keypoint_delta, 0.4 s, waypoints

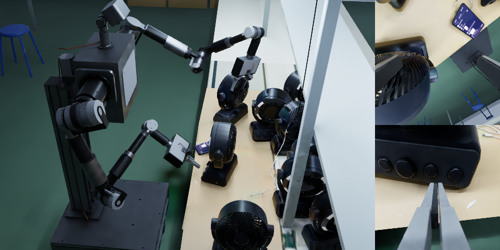R 46 1234 1471, 77 61 -17, -21 0 -98, 0. L 253 1014 1819, -28 96 -7, -67 -25 -70, 82. Camera 1284, 0 56 83, 100 0 0

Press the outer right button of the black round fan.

R504507481500500503498500494 L500503501502500503496498497
